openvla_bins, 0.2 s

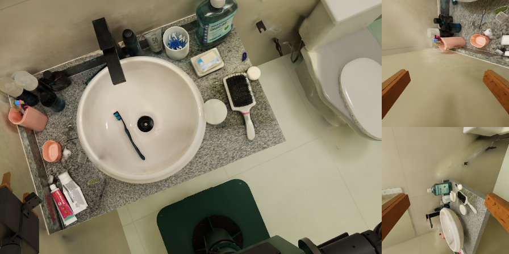R 519 65 826, -35 -78 51, 14 50 86, 72. L -408 143 802, -30 -61 73, 22 70 68, 72. Camera 1122, 0 -16 -99

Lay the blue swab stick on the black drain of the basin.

128 128 128 128 128 128 255 128 127 130 124 123 134 255
